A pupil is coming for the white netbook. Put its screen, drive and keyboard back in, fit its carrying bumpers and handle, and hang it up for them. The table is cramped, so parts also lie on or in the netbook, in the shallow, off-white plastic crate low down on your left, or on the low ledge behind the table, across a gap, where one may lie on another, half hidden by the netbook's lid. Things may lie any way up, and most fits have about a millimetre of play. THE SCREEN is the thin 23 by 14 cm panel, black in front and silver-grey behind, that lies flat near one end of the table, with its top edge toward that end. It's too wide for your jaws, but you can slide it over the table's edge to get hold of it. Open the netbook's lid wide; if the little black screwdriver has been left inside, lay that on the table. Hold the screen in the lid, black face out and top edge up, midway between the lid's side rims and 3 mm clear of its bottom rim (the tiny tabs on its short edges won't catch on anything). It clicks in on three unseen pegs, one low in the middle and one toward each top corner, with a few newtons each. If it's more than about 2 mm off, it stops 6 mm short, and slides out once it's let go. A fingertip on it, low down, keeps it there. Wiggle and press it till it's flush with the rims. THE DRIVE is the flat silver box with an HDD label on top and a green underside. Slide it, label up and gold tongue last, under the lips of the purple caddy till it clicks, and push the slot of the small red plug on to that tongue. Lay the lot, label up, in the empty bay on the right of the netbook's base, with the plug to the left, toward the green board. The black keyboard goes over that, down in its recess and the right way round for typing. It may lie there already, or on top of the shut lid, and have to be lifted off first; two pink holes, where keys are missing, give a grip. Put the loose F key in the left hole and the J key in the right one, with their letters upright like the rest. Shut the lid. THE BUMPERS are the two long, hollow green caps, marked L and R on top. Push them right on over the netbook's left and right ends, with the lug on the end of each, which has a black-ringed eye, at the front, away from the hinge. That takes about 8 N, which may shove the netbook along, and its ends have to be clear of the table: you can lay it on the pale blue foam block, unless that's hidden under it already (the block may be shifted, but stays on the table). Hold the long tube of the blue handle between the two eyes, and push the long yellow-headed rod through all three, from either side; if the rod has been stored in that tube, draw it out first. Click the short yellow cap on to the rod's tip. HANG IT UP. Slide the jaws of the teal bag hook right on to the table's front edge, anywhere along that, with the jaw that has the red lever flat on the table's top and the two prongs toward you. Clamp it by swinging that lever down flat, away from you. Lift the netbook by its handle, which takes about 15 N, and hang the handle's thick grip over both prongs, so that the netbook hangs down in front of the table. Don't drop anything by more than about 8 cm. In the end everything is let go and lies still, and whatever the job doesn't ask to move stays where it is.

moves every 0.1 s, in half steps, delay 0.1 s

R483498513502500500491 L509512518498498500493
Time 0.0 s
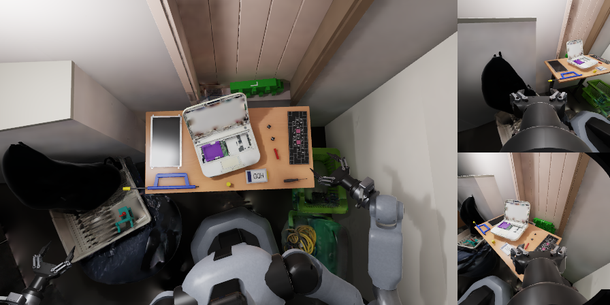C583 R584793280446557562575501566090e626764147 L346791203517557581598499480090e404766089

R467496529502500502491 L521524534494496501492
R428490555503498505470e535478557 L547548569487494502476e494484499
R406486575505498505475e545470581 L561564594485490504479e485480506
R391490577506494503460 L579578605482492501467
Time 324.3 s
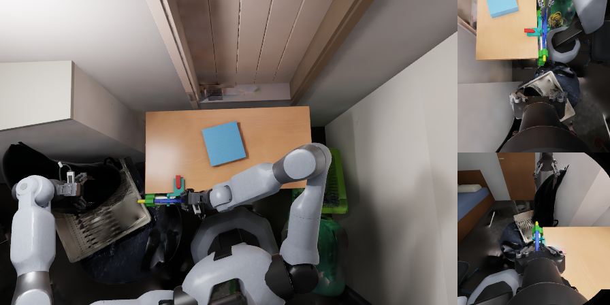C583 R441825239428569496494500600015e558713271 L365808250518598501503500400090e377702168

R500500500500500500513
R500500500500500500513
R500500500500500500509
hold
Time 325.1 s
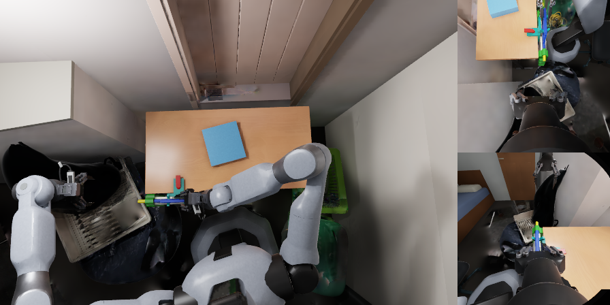C583 R441825239428569496494500600026e558713271 L365808250518598501503500400090e377702168

hold
hold
hold
R504492501
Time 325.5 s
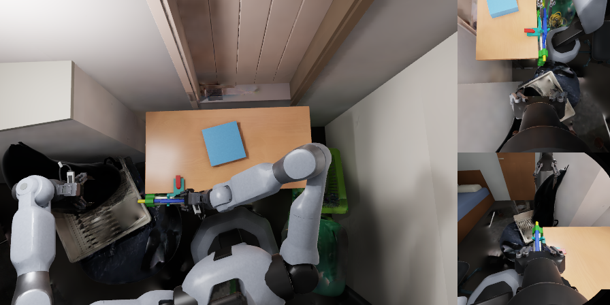C583 R441825239428569496494500600026e559713271 L365808250518598501503500400090e377702168

R508486501
R518470501
R523460498
R538432501
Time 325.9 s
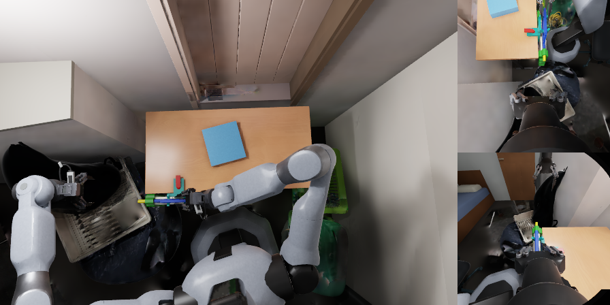C583 R443820240428569496495500600026e565709268 L365808250518598501503500400090e377702168

R555414501
R555410501e606460451
R549420498e600474450
R533444498
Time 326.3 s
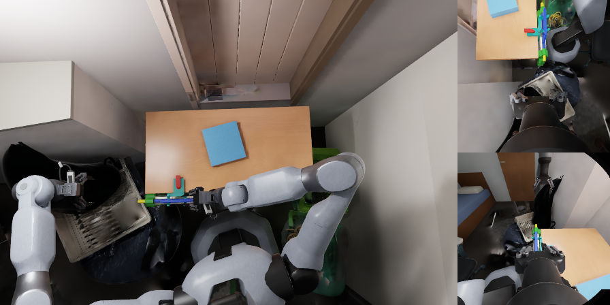C583 R453806240428570496495500600026e579702262 L365808250518598501503500400090e377702168

R520462499
R511484498
R504494499
hold
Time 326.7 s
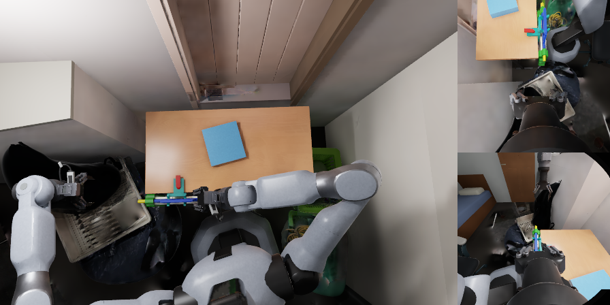C583 R456799241428569496495500600026e587700257 L365808250518598501503500400090e377702168

hold
hold
hold
hold
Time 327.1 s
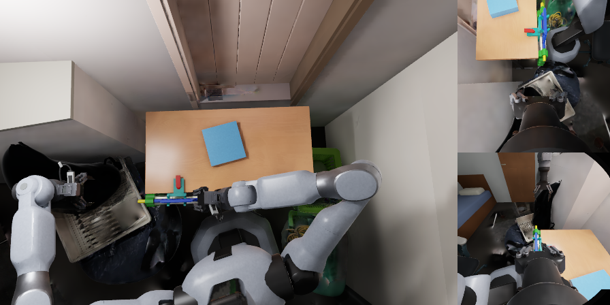C583 R457799240428569496494500600026e587700257 L365808250518598501503500400090e377702168

hold
hold
hold
hold
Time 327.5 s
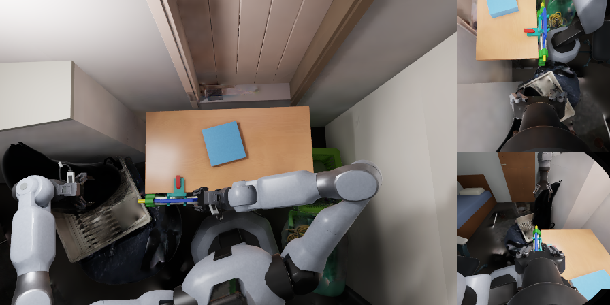C583 R457799240428569496494500600026e587700257 L365808250518598501503500400090e377702168

hold
hold
hold
hold
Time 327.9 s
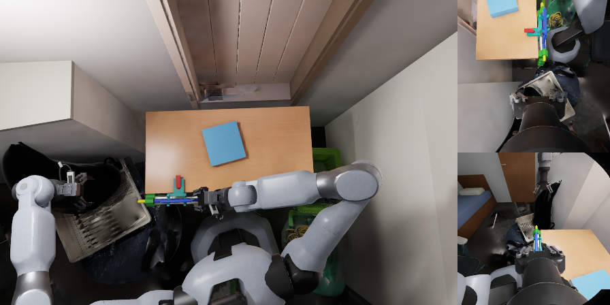C583 R457799240428569496494500600026e587700257 L365808250518598501503500400090e377702168

hold
hold
hold
hold
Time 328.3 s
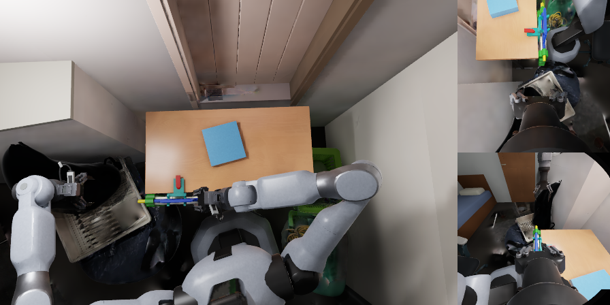C583 R457799240428569496494500600026e587700257 L365808250518598501503500400090e377702168

hold
hold
hold
hold
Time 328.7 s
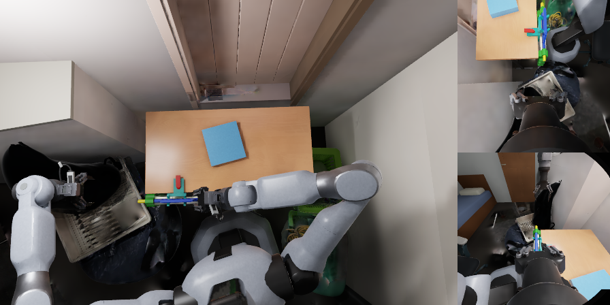C583 R457799240428569496494500600026e587700257 L365808250518598501503500400090e377702168

hold
hold
hold
hold
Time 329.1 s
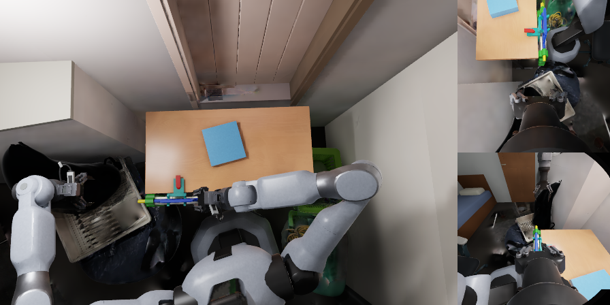C583 R457799240428569496494500600026e587700257 L365808250518598501503500400090e377702168

hold
hold
hold
hold
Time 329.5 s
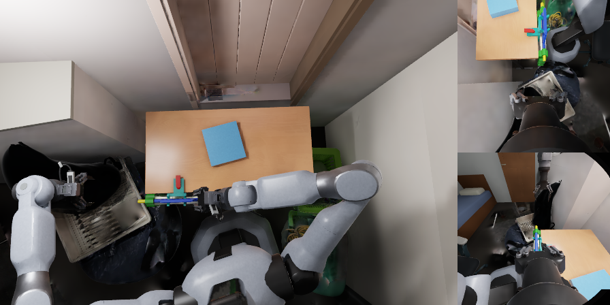C583 R457799240428569496494500600026e587700257 L365808250518598501503500400090e377702168

hold
hold
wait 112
R500500500500500500540
R500500500500500500540
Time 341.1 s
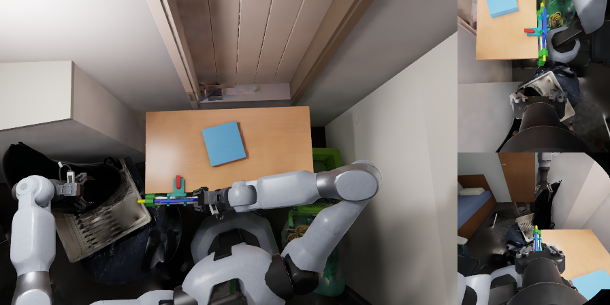C583 R457799240428569496494500600031e587700257 L365808250518598501503500400090e377702168

R500500500500500500540
R500500500500500500533
R500500500500500500522
R500500500500500500511
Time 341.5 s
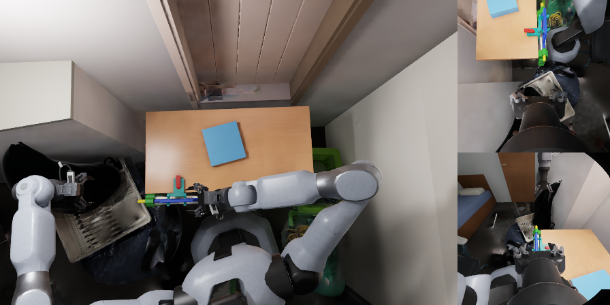C583 R457799240428569496494500600082e587700257 L365808250518598501503500400090e377702168

hold
hold
hold
hold
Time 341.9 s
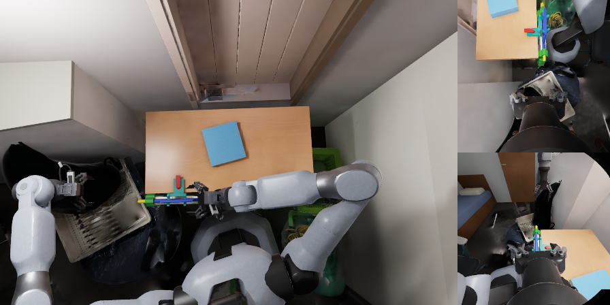C583 R457799240428569496494500600089e587700257 L365808250518598501503500400090e377702168

hold
hold
hold
hold
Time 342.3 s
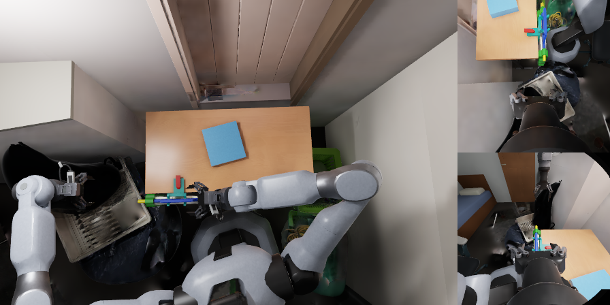C583 R457799240428569496494500600089e587700257 L365808250518598501503500400090e377702168

hold
hold
hold
hold
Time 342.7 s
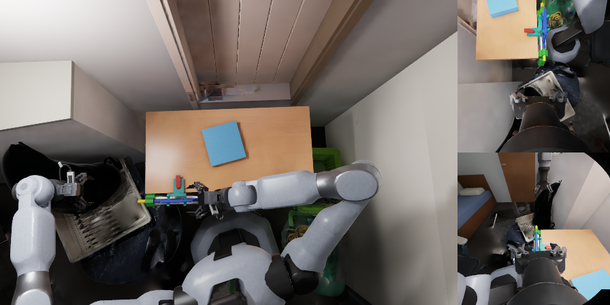C583 R457799240428569496494500600089e587700257 L365808250518598501503500400090e377702168

hold
hold
hold
hold
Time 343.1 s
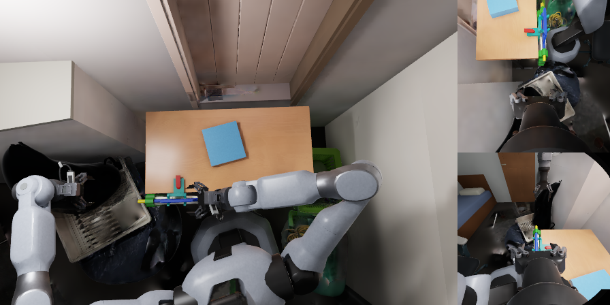C583 R457799240428569496494500600089e587700257 L365808250518598501503500400090e377702168

done
